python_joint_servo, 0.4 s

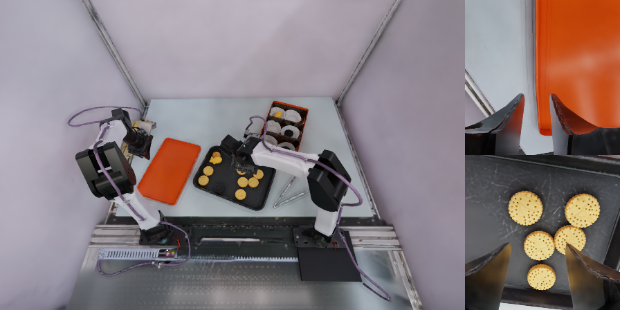R joints 54 109 84 -52 26 64, 269 -17 91, 47 -11 -88, -23 -97 0, 57. L joints 23 106 81 -54 9 38, 335 440 86, 24 -8 -97, -28 -96 1, 27. Camera -119 13 857, 51 3 -86, 1 -100 -3
right.servo_j([0.937, 1.895, 1.461, -0.916, 0.460, 1.113])
right.gripper.move(0.057)
left.servo_j([0.396, 1.857, 1.416, -0.940, 0.157, 0.665])
left.gripper.move(0.027)

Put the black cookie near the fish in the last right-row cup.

right.servo_j([1.213, 2.153, 1.773, -1.128, 0.664, 1.490])
left.gripper.move(0.026)
